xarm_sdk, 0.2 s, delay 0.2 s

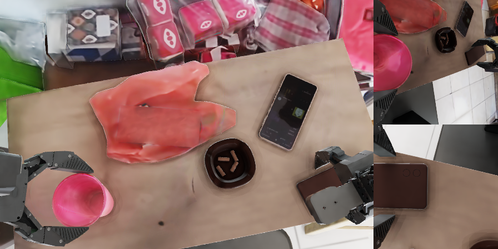R 210 -282 5, 0 0 -100, 96 27 0, 94. L 247 186 152, -11 -66 -74, -99 17 0, 87. Camera 168 31 782, 28 -4 -96, -16 -99 0
right.set_servo_cartesian([209.7, -282.3, 5.1, -179.9, 0.1, 105.4])
right.set_gripper_position(745)
left.set_servo_cartesian([246.6, 186.0, 151.5, -179.8, -41.9, -99.9])
left.set_gripper_position(688)

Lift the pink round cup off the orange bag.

right.set_servo_cartesian([234.1, -276.8, 41.9, -180.0, 0.0, 110.8])
right.set_gripper_position(760)
left.set_servo_cartesian([254.1, 181.5, 186.2, -184.4, -45.3, -93.1])
left.set_gripper_position(566)
